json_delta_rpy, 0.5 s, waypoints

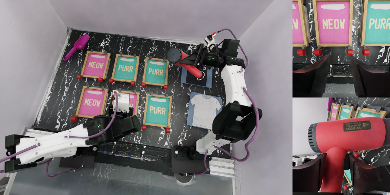R 431 -226 218, 41 83 -37, 21 -48 -85, 54. L 148 61 176, 61 -5 -79, -8 -100 0, 47. Camera 38 -43 856, 30 0 -95, 4 -100 1

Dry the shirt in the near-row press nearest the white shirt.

{"right": {"position": {"x": -1.8, "y": 9.3, "z": -2.0}, "rotation": {"roll": 0.0, "pitch": 0.0, "yaw": 1.3}, "grip": 0.40}, "left": {"position": {"x": 0.0, "y": 0.0, "z": 0.1}, "rotation": {"roll": -0.1, "pitch": 0.0, "yaw": 0.0}}}
